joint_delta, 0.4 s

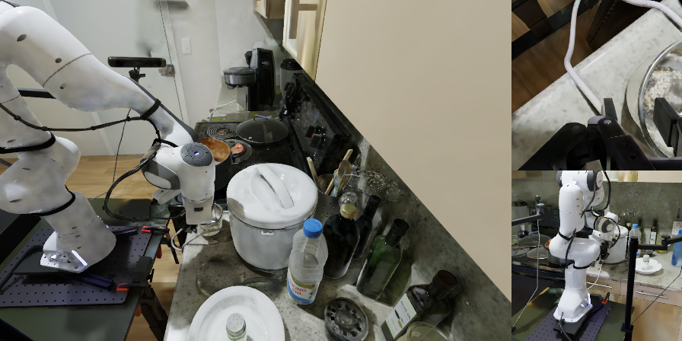R joints 7 -3 -11 -151 16 136 16, 379 11 23, -16 23 -96, 57 82 9, 36. Camera 556 -519 639, 2 80 -59, 100 -2 0

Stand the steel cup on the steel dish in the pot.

R506492501484504519496501
